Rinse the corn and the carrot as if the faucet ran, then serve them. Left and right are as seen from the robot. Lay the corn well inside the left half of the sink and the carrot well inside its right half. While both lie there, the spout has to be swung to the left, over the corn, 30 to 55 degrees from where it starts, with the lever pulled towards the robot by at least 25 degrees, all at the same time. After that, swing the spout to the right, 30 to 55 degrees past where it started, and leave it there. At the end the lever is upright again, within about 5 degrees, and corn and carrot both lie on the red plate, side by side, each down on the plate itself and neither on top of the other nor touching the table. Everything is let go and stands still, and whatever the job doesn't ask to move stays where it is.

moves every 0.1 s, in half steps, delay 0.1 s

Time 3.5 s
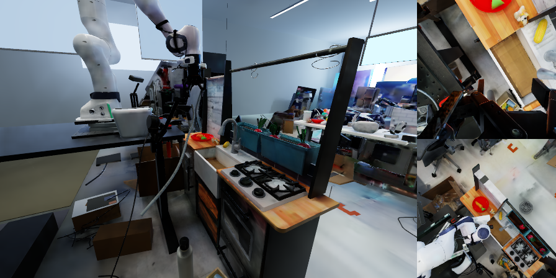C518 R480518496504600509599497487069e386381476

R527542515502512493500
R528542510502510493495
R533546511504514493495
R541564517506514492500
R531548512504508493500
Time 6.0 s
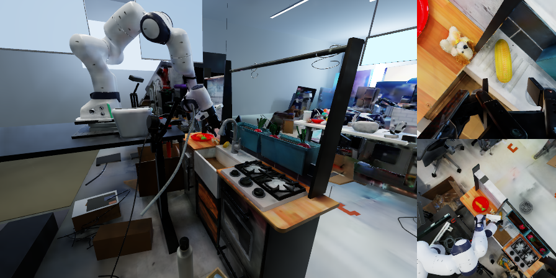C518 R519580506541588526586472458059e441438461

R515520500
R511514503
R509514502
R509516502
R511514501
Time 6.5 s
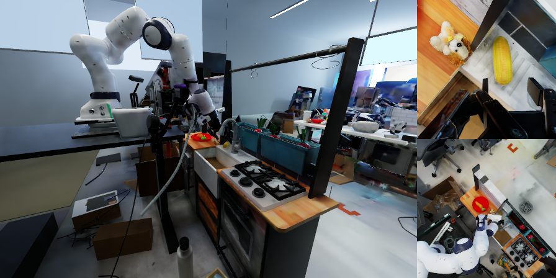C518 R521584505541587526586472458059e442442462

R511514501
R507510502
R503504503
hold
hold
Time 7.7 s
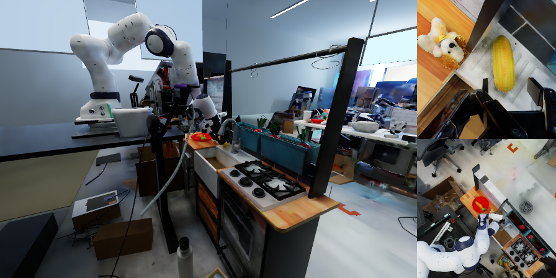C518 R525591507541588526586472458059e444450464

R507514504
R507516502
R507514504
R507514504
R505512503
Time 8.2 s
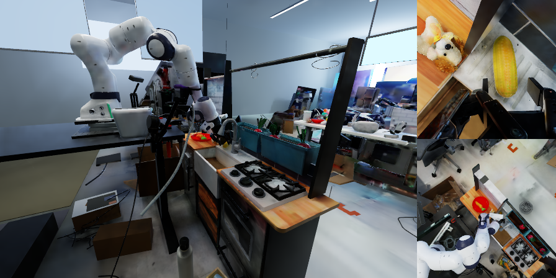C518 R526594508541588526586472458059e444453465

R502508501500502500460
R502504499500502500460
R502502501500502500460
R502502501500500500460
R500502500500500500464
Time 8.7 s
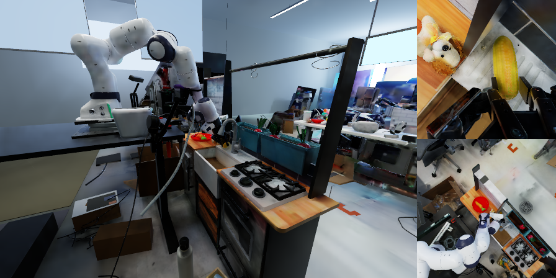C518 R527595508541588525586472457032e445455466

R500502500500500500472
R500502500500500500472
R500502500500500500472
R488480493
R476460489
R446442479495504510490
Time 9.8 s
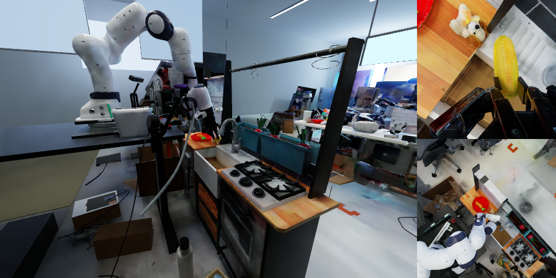C518 R508582501528595514587481454028e439430476

R435496472487510521490
R444498481487508519490
R461520489490506516490
R468548483490506516490
R470558478489506514490
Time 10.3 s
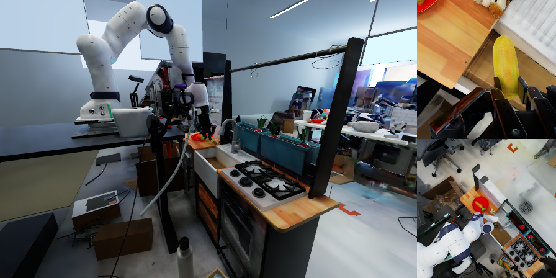C518 R495586495513599504586490450028e436426489

R484556488491506511490
R487556498493506511490
R490556488493506511490
R511558488495504506490
R528554496497502505490
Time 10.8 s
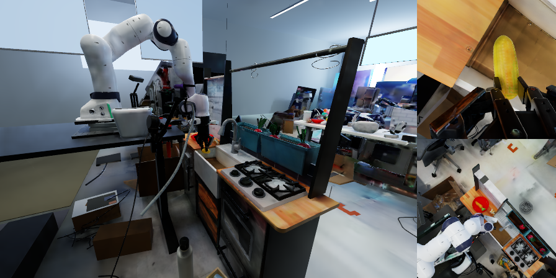C518 R492600493505600497585494447028e438438497

R529548498
R524544497
R521534502
R523532499
R520528496
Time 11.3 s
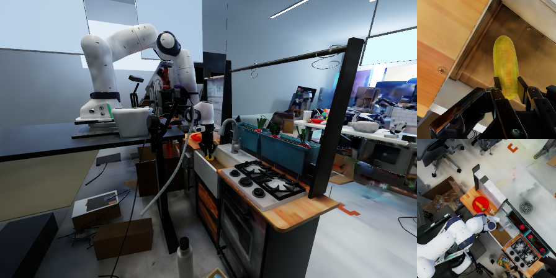C518 R499612492503600496585495447028e440451498

R512516498
R504512501
R499512498
R499518496
R499518498
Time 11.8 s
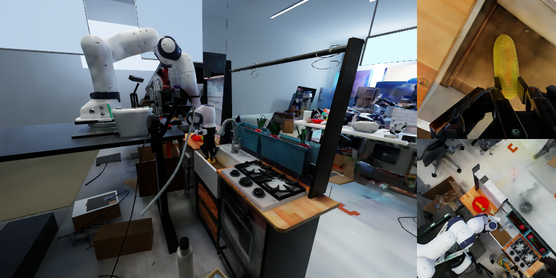C518 R500616491503600496585495447028e441455498

R502518499
R502516499
R502512499
R501508502
R501504502
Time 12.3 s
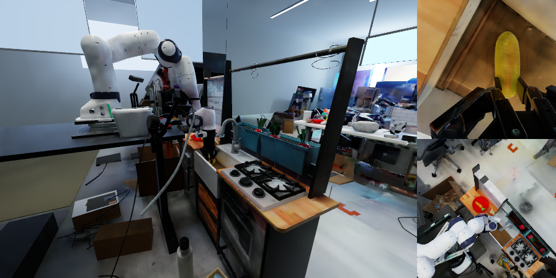C518 R500619491503600496585495447027e441458498

R501504502
R501504502
R501504502
R501504502
R501504502
R501504502
R501504502500500500519
R501502502500500500519
R501502502500500500519
R501498502500500500512
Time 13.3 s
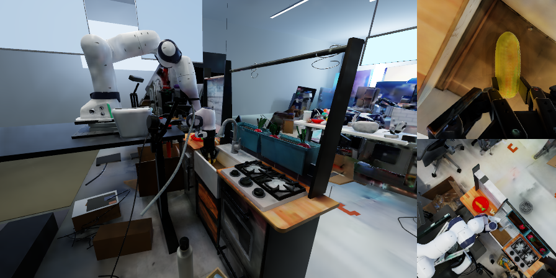C518 R500619491503600496585495447039e441458498

R499468502
R496440501
R479404506500494500500
R464390511499488502500
R450388521499482502500
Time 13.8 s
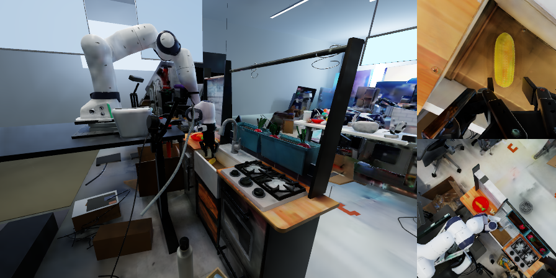C518 R498606492503600496586495450046e439447499

R450390530496476501500
R455410545496468501500
R462428560496464501500
R473460569497466503505
R482478564497468503505
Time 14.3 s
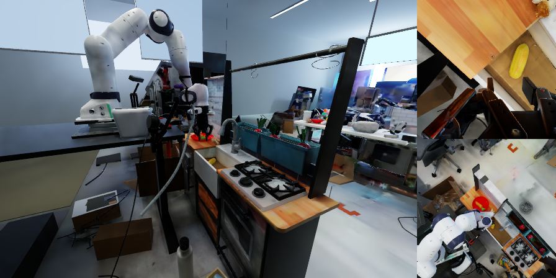C518 R488583507503600495597495478047e429424506

R491490547496476501500
R494490548496478501500
R490488557497472503500
R491488555499476502500
R491490553499478502506
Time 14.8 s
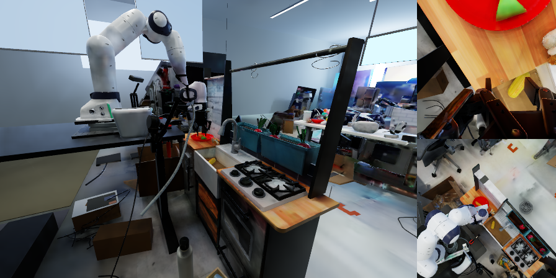C518 R486581520504600493600496500051e424422513

R492490550497472503506
R493490552496476501505
R491490555496476501500
R491492555496472501500
R495492552499478502500
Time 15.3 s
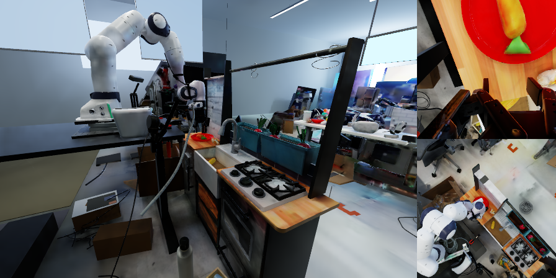C518 R484579536504600492596498527057e419422520

R493494552497478503506
R493496552496474501506
R494496556496476501505
R494510542498484501500
R499522523498492501500
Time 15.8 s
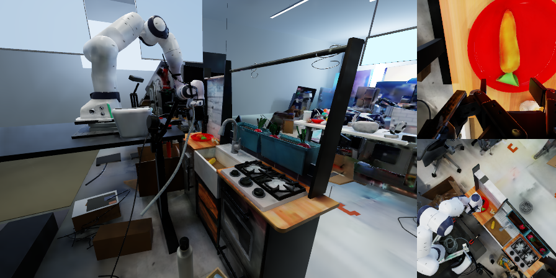C518 R482578550505599491590500544063e416424525

R502526514
R499518517500496500500
R499510517
R500508513500496500500
R498510509
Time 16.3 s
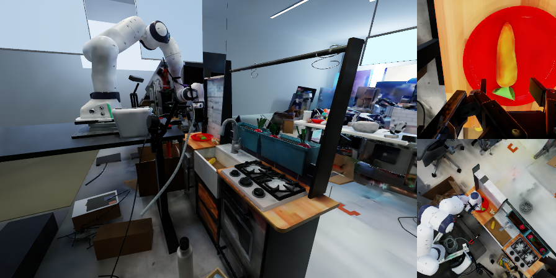C518 R482583554505599491588500548063e416429527

R498510509
R499510511501498502500
R499508511
R499504504
hold
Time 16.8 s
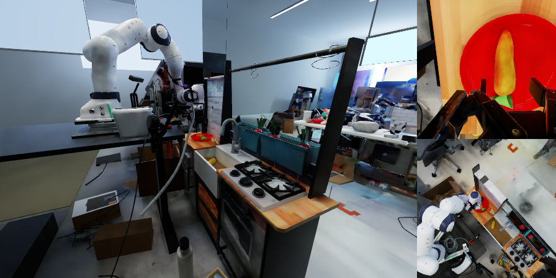C518 R482586557505599491587500549063e417432528

hold
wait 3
R501514498500498500500
R503528495
R503528495
R506524498499498498500
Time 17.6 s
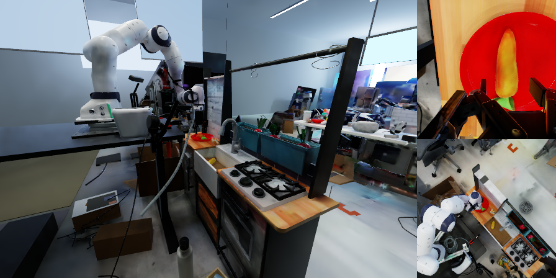C518 R482589556504599491587501550063e417433528

R504518501
R504520499
R503520497
R504516499502498499500
R504516499
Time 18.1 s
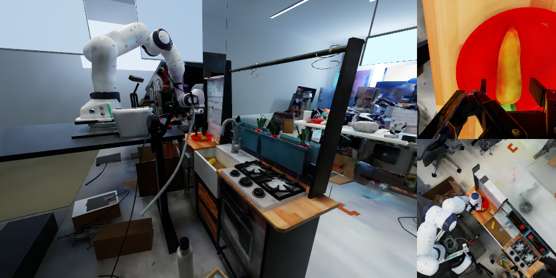C518 R482593555505599490586501551063e419438529

R503518497
R504512499
R501504504499498498460
R501502502499500498460
R502502499499500498460
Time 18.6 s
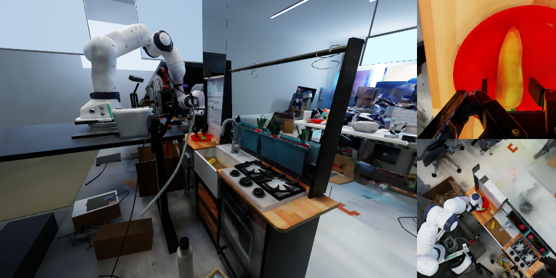C518 R483595555505600491586501552055e420440528

R501504498500500500460
R502504499500500500460
R500502500500500500470
R501502502500500500476
R500502500500500500476
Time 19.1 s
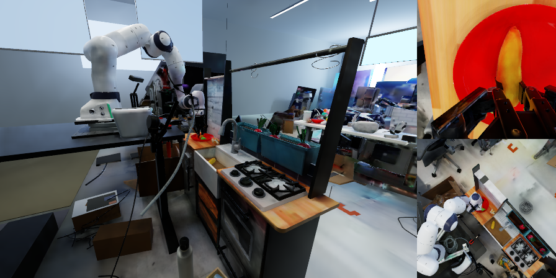C518 R483596555505599491586500552024e419439528

R500502500500500500476
R498474501
R498446499
R493422492498486501490
R491420484498472501490
R492446480500466500490
R494464479500464500490
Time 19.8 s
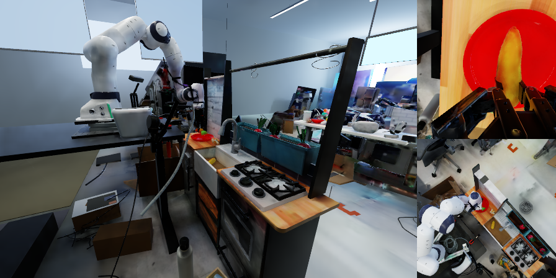C518 R482580553506599492575501566024e417427525

R496478480501462502490
R495478483501462502490
R497480482502462501490
R496482480502462499490
R497486476502462499490
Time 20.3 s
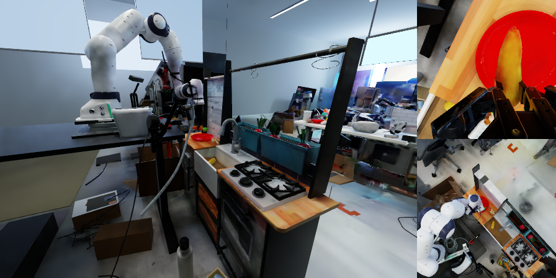C518 R482576549507600494551501586024e418421519

R498486473501462502490
R500490466501462502490
R504492463501464502490
R502498460502464501490
R504500457502462501490
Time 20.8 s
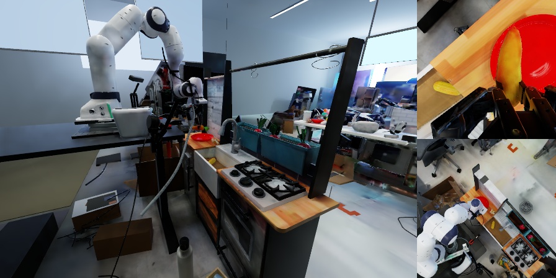C518 R482574541508600497518502598024e422417511

R507504448502462499490
R508506443500462500490
R507510441501464502490
R510512436502466501490
R509510453502478501490
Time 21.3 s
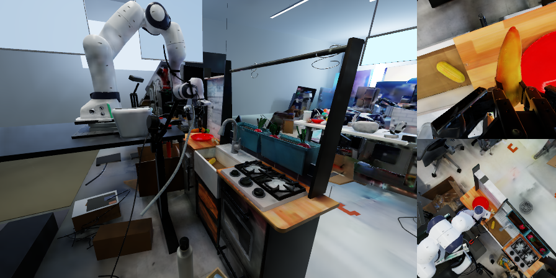C518 R485576525507600500480501598024e428417499

R507514454502486499490
R509514453500486500490
R516518435500488500490
R512512448502492499490
R510510457
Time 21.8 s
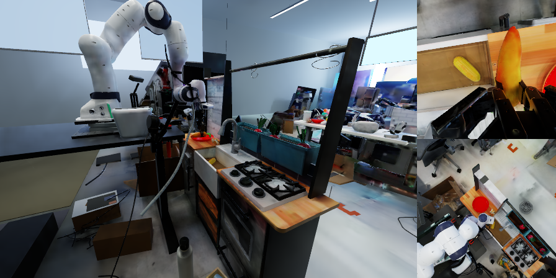C518 R488580510507600502470500595024e433419489

R509512453500500500490
R515516431
R514512450
R510508457502502499490
R511506453
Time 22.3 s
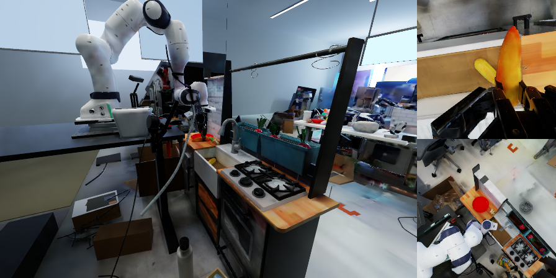C518 R490583499507600502471500596024e435422481

R517506430
R513506448
R513504459
R513504454
R518504430
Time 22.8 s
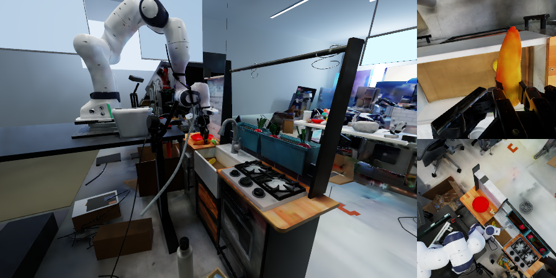C518 R494584484507600502471500596024e437423472

R511504447
R513506459500504500490
R520508456
R528510435500506500490
R518508451
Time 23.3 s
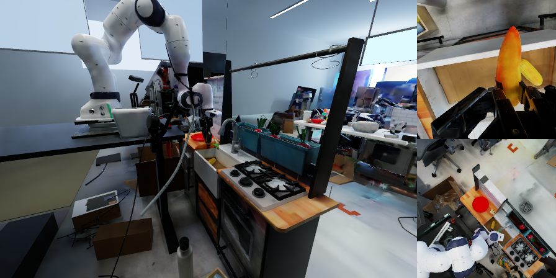C518 R499585470507600501474501597024e437426464

R519510459502506499490
R525510457500508500490
R533514438498510501490
R521510452
R530510468502514499490
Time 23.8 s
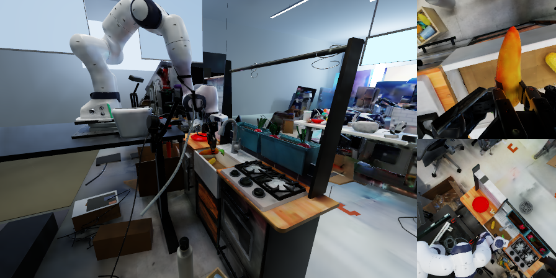C518 R505588456507600501481501598024e438431456

R541512471501528498490
R535512471500520500490
R526510490500520500490
R528506510499532498490
R538510516499538496490
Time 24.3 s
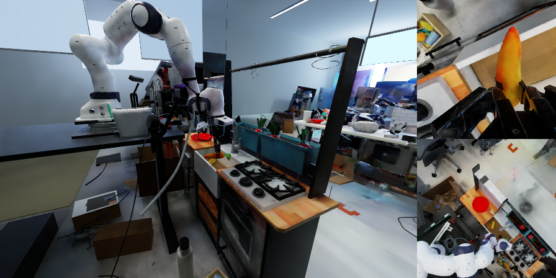C518 R514590451509600500506499600024e440437455

R537522518498538499490
R525544513500526500490
R516562504498514501490
R506556500499508498490
R506554498
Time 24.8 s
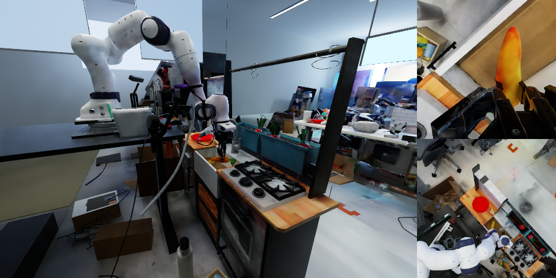C518 R519602454510600497526500597024e443448462

R505548503
R502554501
R502534499
R504522499
R504520499
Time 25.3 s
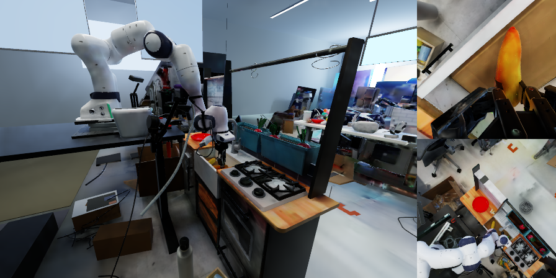C518 R519612454510599497526500596024e444458462

R500530500
R501526502
R504514499
R502512499
R502514499
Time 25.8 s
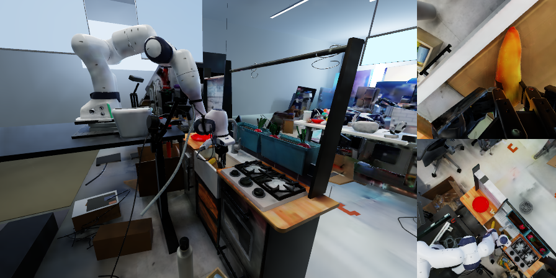C518 R519617455510599497527500596024e444463462

R500516500
R502514499
R500508500
hold
hold
